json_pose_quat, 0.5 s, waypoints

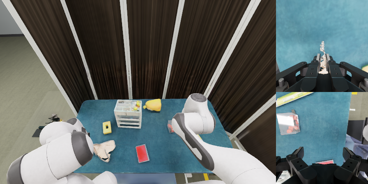R 326 -245 307, 0 0 -100, -100 -1 0, 85. L 347 429 88, 0 0 -100, 98 -18 0, 11. Camera -62 26 1079, 70 0 -72, -1 -100 -2
{"right": {"position": [0.326, -0.245, 0.307], "rotation": [0.000, -0.709, 0.705, 0.001], "gripper": 0.085}, "left": {"position": [0.347, 0.429, 0.088], "rotation": [0.000, -0.768, -0.641, 0.000], "gripper": 0.011}}

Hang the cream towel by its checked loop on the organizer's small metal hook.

{"left": {"position": [0.348, 0.428, 0.092], "rotation": [0.000, -0.772, -0.636, -0.001], "gripper": 0.000}}
